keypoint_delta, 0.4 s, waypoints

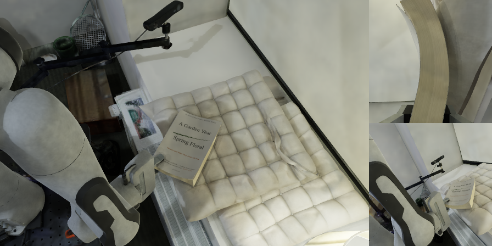R -70 810 365, 69 8 72, -5 100 -6, 21. Camera 938, 0 85 52, 100 0 0

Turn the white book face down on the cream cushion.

R500500505497523499499482501
